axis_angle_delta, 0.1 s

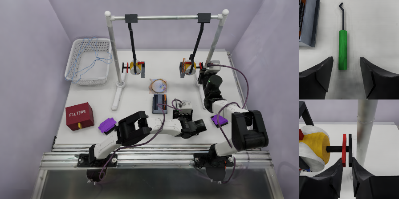R 445 -265 190, 100 0 -6, 0 -100 2, 17. L 237 -143 40, 87 0 -48, 2 -100 4, 51. Camera -177 35 956, 50 0 -87, 0 -100 0

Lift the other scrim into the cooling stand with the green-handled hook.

right gripper: 0.0
left position: 0.8 0.6 -1.9; rotation: 0.82 0.56 -0.10 1.8; gripper: 5.2
